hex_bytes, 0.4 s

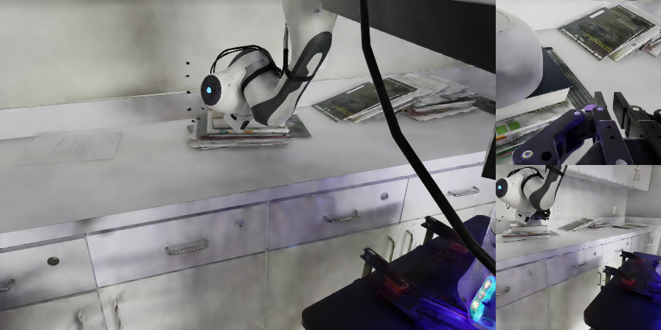R 103 365 1102, 54 36 76, 84 -30 -45, 16. Camera 504, 0 45 89, 100 0 0

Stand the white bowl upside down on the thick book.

8007FD806800800800D32
